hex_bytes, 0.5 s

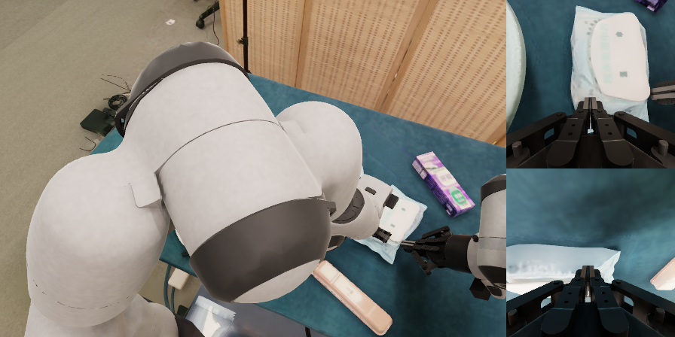R 364 765 287, -47 78 42, -66 0 -76, 1. L 276 771 337, 42 87 25, 73 -17 -66, 1. Camera 823, 0 83 55, 100 0 0

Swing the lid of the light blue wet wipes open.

80180480280D8007FFFF57F98017FF8038077FDFFF
